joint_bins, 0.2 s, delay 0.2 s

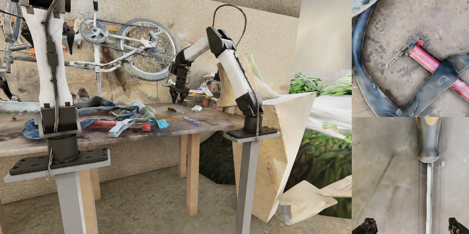R joints 14 123 103 -56 0 4, 459 -190 76, 24 6 -97, 18 -98 -2, 50. L joints 13 76 98 -83 7 10, 274 355 303, 48 -1 -88, 2 -100 2, 94. Camera -476 202 207, 90 -37 -22, -38 -93 0

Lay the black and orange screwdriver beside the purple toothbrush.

127 132 133 129 127 127 135 128 128 128 128 128 128 255
